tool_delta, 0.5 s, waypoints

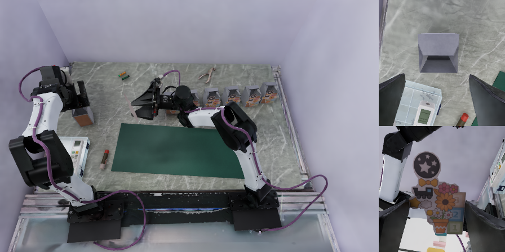R -160 728 477, -99 -13 -3, -13 99 1, 73. L -418 801 523, -17 82 54, 95 0 30, 86. Camera 952, 5 87 49, 100 -6 0

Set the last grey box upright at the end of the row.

R500500500500500500494 L489500555500500499501
